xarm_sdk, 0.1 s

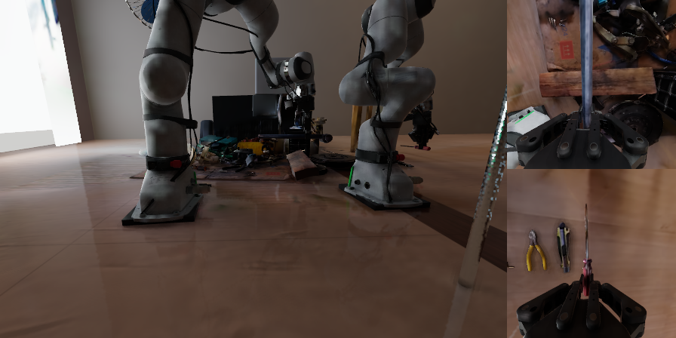R 334 -833 96, -3 -20 -98, -1 -98 20, 16. L 316 -211 156, -7 -7 -99, 97 -25 -5, 21. Camera -664 160 245, 97 -12 -23, -12 -99 0
right.set_servo_cartesian([333.6, -833.4, 95.6, 168.4, 1.6, -0.9])
right.set_gripper_position(150)
left.set_servo_cartesian([315.6, -211.3, 156.1, -177.2, 5.1, 76.0])
left.set_gripper_position(197)

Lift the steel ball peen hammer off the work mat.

right.set_servo_cartesian([337.0, -854.5, 57.5, 168.2, 0.1, 0.2])
right.set_gripper_position(2)
left.set_servo_cartesian([326.3, -251.8, 189.5, -179.5, 7.3, 77.4])
left.set_gripper_position(4)
